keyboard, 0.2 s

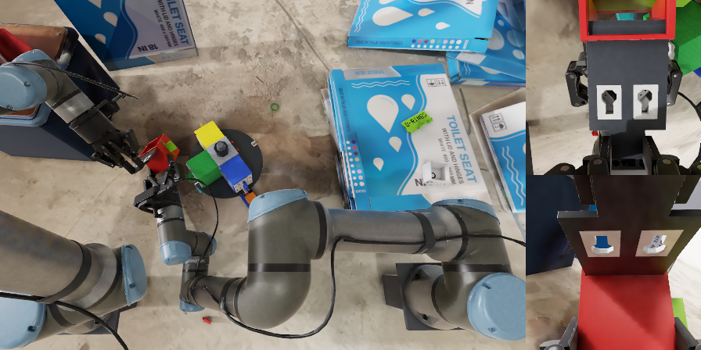R -317 783 316, -31 13 94, 85 -40 33, 73. L -342 682 260, 52 70 -49, 86 -40 33, 30. Camera 945, 1 94 33, 100 -1 0

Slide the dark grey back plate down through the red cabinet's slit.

R> x41 L> f2 w2 x30
